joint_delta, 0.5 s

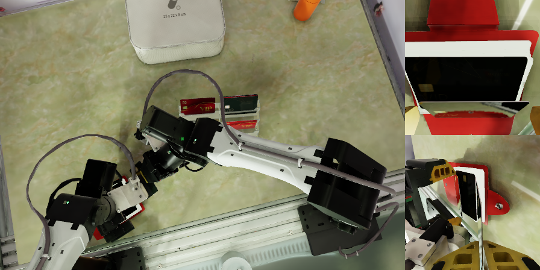R joints 54 116 81 -24 -38 44, 196 136 94, -27 68 -68, 23 -64 -73, 1. L joints -24 70 33 -55 -2 49, 143 250 37, -3 5 -100, -95 -32 1, 92. Camera 144 17 808, 16 -4 -99, -23 -97 0

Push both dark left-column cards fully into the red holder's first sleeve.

R500500500500500500499 L501505487525503501501
